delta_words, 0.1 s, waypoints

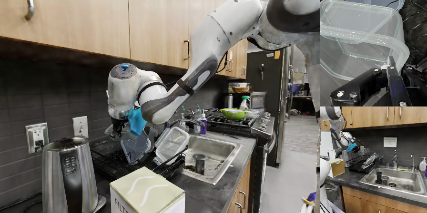R -181 200 655, -24 72 65, -34 57 -75, 8. Camera 401, 0 12 99, 100 2 0

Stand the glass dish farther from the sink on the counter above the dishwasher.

R right 28 up 12 near 19 tipnear 5 ccw 3 tipright 4 close 7
